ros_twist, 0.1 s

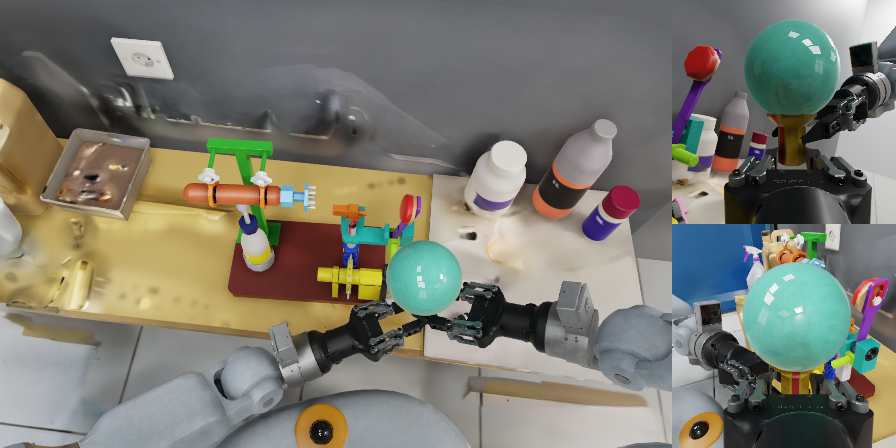R 316 -197 204, 52 72 -46, 78 -62 -10, 44. L 313 -204 182, 12 -99 12, -97 -10 22, 32. Camera 84 -4 991, 45 -10 -89, -23 -97 0

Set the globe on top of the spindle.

right_twist: {linear: {x: 0.001, y: 0.003, z: -0.001}, angular: {x: 0.00, y: 0.00, z: 0.00}}
right_gripper: {position: 0.044}
left_twist: {linear: {x: 0.001, y: 0.000, z: -0.003}, angular: {x: 0.00, y: 0.00, z: 0.00}}
left_gripper: {position: 0.000}
